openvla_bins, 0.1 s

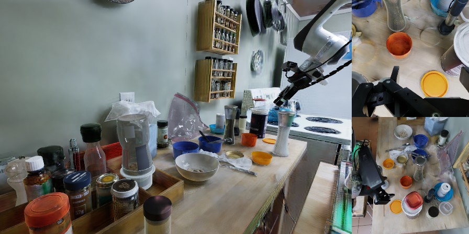R 476 -60 870, -56 74 36, 37 -17 91, 85. Camera 314, 2 -98 -21

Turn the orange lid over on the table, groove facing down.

131 142 133 132 128 137 254
